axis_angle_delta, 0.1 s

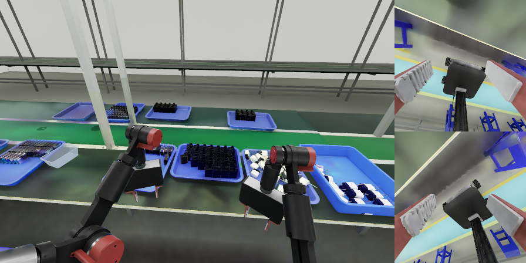R 469 -206 126, 0 0 -100, -62 -78 0, 70. L 543 206 145, 0 0 -100, 28 -96 0, 70. Base. Camera 101 0 709, 86 2 -51, 3 -100 1

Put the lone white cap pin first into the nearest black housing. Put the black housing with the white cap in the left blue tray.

right position: 0.0 0.0 0.0; rotation: -0.32 -0.94 0.14 0.1; gripper: 7.0
left position: 0.0 0.0 0.0; rotation: 0.25 -0.50 -0.83 0.1
base: 1.0 -0.3 0.0
